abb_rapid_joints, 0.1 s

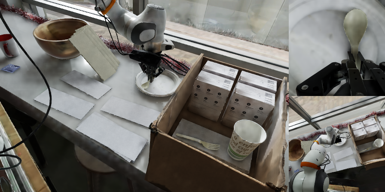R joints 6 54 -9 -87 10 141 -22, 691 -17 15, -2 0 -100, -27 96 1, 11. Camera 134 -542 603, 52 53 -68, 73 -69 2
MoveAbsJ [5.9,54.1,-8.8,-86.8,10.5,140.5,-21.9], vmax, fine, tool0;
g_MoveTo 10.6;

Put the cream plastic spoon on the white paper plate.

MoveAbsJ [5.7,54.1,-8.6,-86.6,10.4,141.0,-21.9], vmax, fine, tool0;
g_MoveTo 0.0;
